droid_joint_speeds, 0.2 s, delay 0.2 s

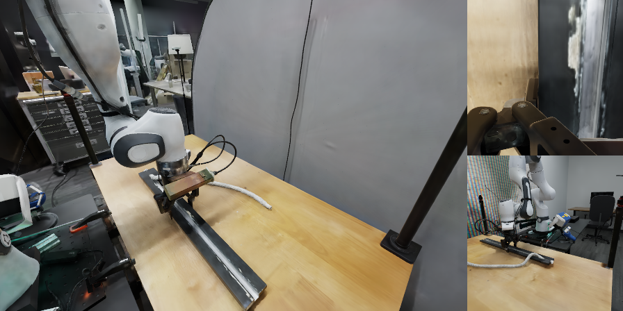R joints 3 22 -2 -150 4 173 -94, 409 4 20, -1 1 -100, -100 -1 1, 69. Camera 242 -482 486, 56 68 -47, 77 -64 -2

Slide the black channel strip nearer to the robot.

[0.00, 0.00, 0.00, 0.00, 0.00, 0.00, 0.00, 0.39]
